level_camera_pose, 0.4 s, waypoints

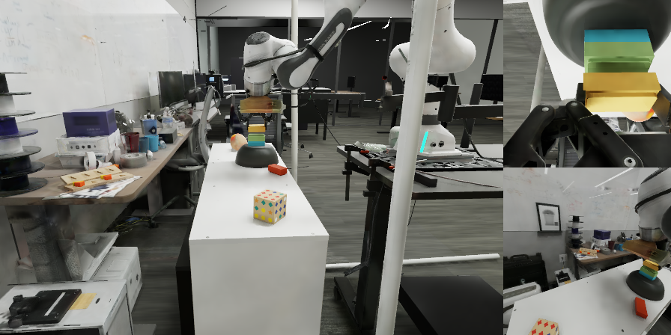R 20 185 1108, 1 86 51, -100 1 0, 64. Camera 321, 0 30 96, 100 -1 0
R505546527501586551400501500064

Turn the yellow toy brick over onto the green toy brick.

R505547526499587550400500498023
